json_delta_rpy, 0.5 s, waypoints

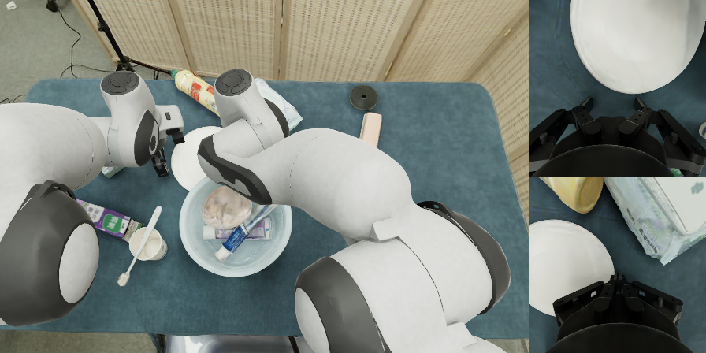R 620 76 20, 2 -4 -100, 18 -98 5, 1. L 587 314 10, -3 4 -100, -90 -43 1, 85. Camera 234 -8 851, 37 4 -93, 11 -99 0

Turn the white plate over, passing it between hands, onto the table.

{"right": {"position": {"x": -10.9, "y": 10.9, "z": -18.0}, "rotation": {"roll": 0.9, "pitch": 1.1, "yaw": -0.1}, "grip": 0.00}, "left": {"position": {"x": 11.9, "y": 3.3, "z": -12.5}, "rotation": {"roll": 0.0, "pitch": -0.2, "yaw": -0.6}}}
